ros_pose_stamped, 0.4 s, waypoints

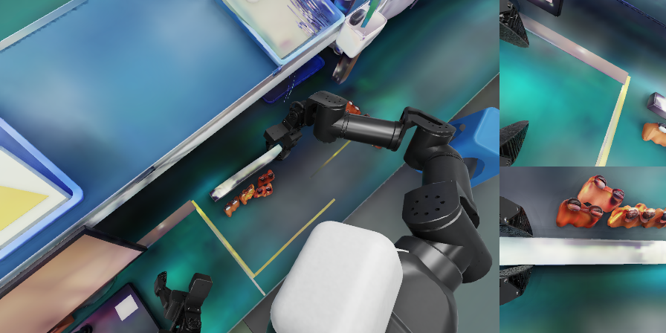R 418 -253 20, 3 38 -92, 100 -6 1, 38. L 294 261 92, 56 -12 -82, -75 -48 -44, 92. Camera 214 40 1007, 22 -19 -96, -65 -76 0
right_pose: {position: {x: 0.4184, y: -0.2531, z: 0.0198}, orientation: {x: -0.712, y: -0.675, z: -0.146, w: 0.129}}
right_gripper: {position: 0.0383}
left_pose: {position: {x: 0.2935, y: 0.2611, z: 0.0915}, orientation: {x: -0.813, y: 0.499, z: -0.283, w: 0.100}}
left_gripper: {position: 0.0924}

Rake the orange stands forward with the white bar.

right_pose: {position: {x: 0.4212, y: -0.2540, z: 0.0192}, orientation: {x: -0.717, y: -0.669, z: -0.142, w: 0.133}}
right_gripper: {position: 0.0325}
left_pose: {position: {x: 0.2936, y: 0.2611, z: 0.0914}, orientation: {x: -0.814, y: 0.498, z: -0.283, w: 0.100}}
left_gripper: {position: 0.0921}
